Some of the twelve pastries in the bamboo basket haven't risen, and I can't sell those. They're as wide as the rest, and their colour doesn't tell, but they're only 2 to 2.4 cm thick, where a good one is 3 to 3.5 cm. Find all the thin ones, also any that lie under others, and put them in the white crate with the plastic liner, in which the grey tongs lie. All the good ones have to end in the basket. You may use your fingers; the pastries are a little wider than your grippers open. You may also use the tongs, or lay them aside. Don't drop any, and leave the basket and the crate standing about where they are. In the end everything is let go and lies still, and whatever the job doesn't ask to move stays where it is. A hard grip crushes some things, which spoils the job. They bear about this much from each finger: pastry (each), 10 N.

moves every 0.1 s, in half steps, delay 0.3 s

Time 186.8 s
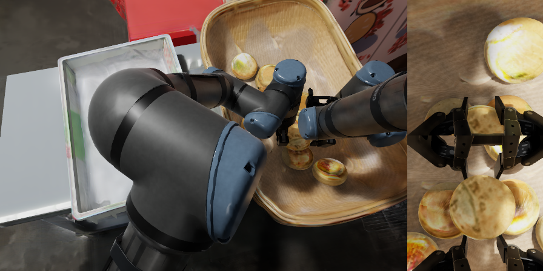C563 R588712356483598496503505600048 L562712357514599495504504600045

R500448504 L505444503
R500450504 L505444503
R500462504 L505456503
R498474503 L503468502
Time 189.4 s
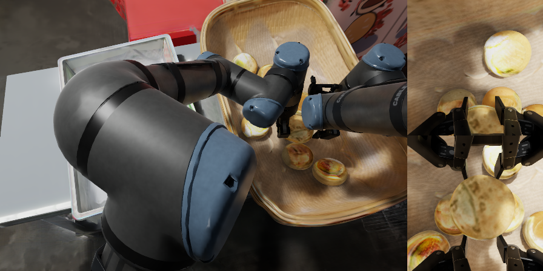C563 R585698356483598496503505600048 L558698357514599495504504600045

R466466498 L472462497
R464466497 L470462496
R464464497 L469460498
R463464496 L467460497
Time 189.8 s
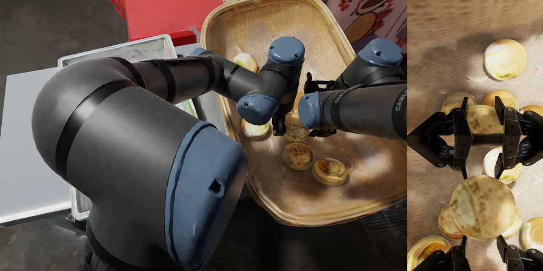C563 R581694355483598496503505600048 L555695356514599495504504600045

R463464496502502501500 L467460497
R463462496 L467460497
R466468498 L472464497
R466466498 L472464497
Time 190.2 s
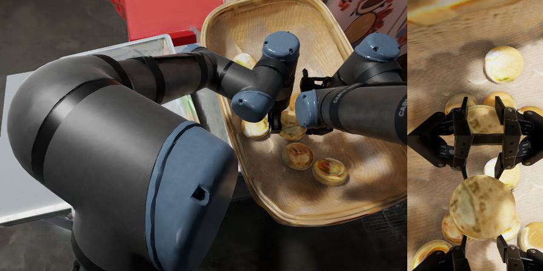C563 R577690355483598496503505600048 L551690356514599495504504600045

R466466498 L472464497
R464466497 L470462496
R464464497 L470460496
R462464498 L467460497
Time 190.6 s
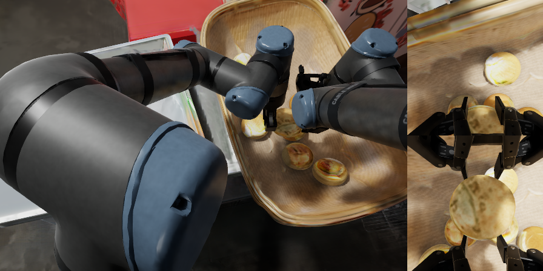C563 R573686355483598497504504600048 L547687356514599495504504600045

R462462498 L467458497
R462462498 L467458497
R466466498 L472464497
R466466498 L472464497
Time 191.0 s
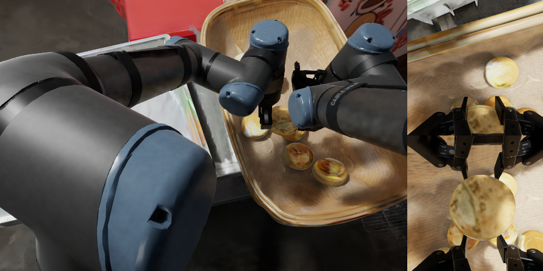C563 R569682354483598497504504600048 L543682355514599495504504600045

R465466500 L472464497
R463466499 L469464498
R463464499 L467462497
R461464500 L467462497
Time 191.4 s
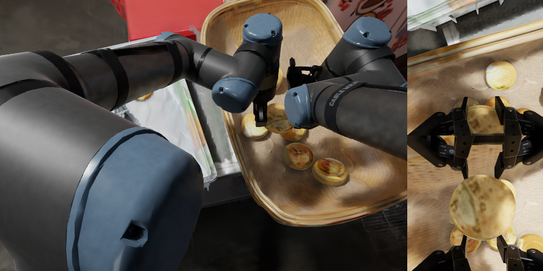C563 R565678354483598497504504600048 L539678355514599495504504600045

R461464500 L467462497
R461464500 L464462497
R465468500 L472466497
R463472499 L467470497
